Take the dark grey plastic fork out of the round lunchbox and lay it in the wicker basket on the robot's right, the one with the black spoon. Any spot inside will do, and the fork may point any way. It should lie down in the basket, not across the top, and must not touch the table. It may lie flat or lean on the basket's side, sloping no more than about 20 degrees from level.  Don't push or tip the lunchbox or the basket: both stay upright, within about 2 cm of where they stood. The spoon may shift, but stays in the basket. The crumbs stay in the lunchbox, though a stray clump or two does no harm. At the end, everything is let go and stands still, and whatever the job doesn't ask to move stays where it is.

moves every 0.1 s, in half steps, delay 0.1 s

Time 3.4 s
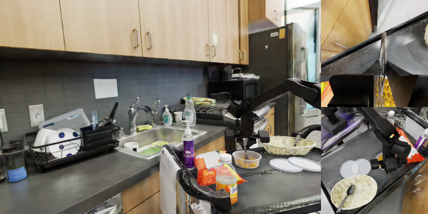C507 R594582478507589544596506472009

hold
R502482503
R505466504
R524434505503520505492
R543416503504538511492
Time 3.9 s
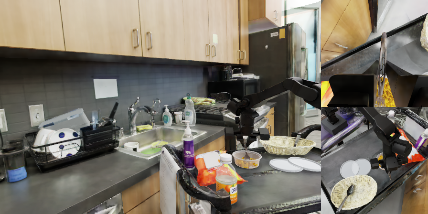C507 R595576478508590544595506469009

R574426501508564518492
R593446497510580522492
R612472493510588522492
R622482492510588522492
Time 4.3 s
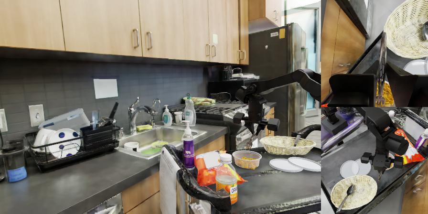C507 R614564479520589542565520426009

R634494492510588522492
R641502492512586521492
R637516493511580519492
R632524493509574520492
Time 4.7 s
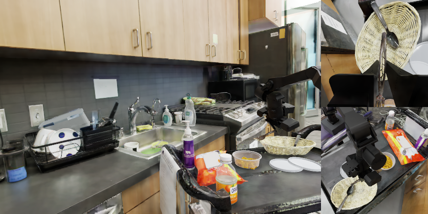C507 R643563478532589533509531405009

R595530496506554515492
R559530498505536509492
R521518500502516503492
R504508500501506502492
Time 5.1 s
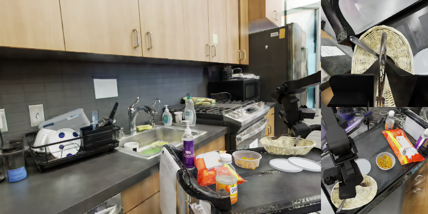C507 R658569477534591525480533408009

hold
hold
hold
R507514505
R516530512498500501492
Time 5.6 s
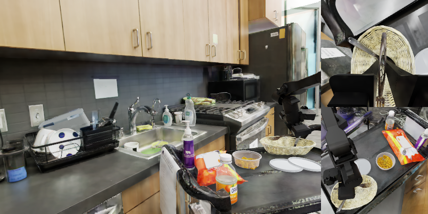C507 R658570478534590526479534408009

R513546511
R511552507496500500492
R503542505
R501532502
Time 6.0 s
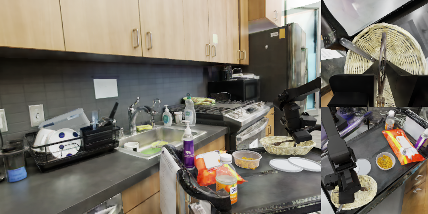C507 R661579479534591523479531407009

R501514502
R500504500
hold
hold
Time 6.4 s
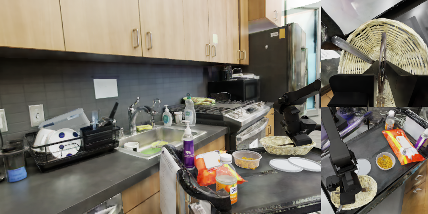C507 R661581479534591523479532407009

R500500500500500500518
R500500500500500500518
R500498500500500500526
R500496500500500500507
R494474497501500502509
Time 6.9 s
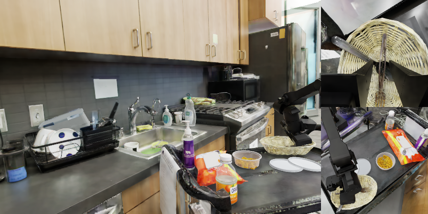C507 R661581479534591523479532407037

R488452491
R473418481500500500513
R461398472500500500512
R462410474500500500514
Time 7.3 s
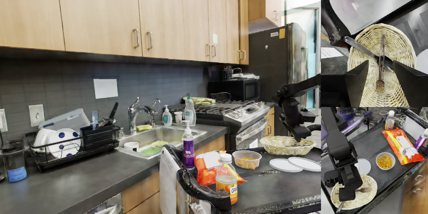C507 R656566476533591523479531407052

R472436479500500500509
R486472487500500500506
R497490495
hold
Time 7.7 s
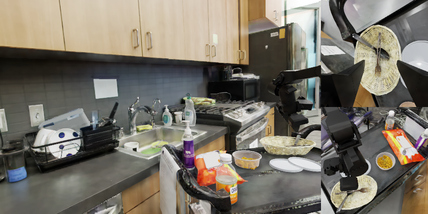C507 R652558474533591524479532407061

hold
hold
hold
hold
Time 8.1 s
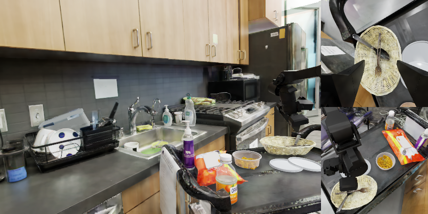C507 R652558474533591524479532407061

hold
hold
hold
hold
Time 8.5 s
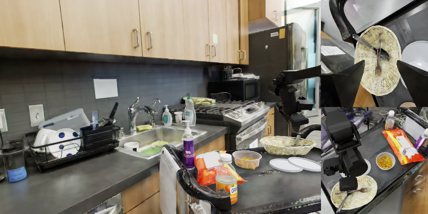C507 R652558474533591524479532407061

hold
hold
hold
hold
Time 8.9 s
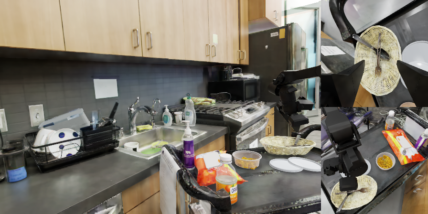C507 R652558473533591524479532407061

done
